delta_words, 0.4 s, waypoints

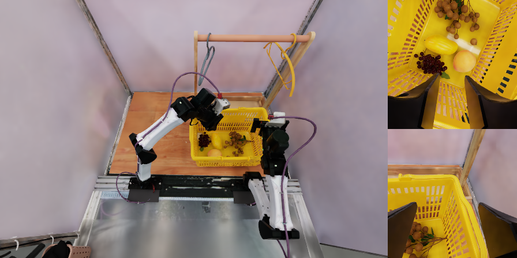R 346 627 413, 21 5 98, 97 -15 -20, 89. L 90 654 408, 65 73 20, 40 -11 -91, 38. Camera 956, -1 86 51, 100 2 0

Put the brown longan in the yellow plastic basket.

done
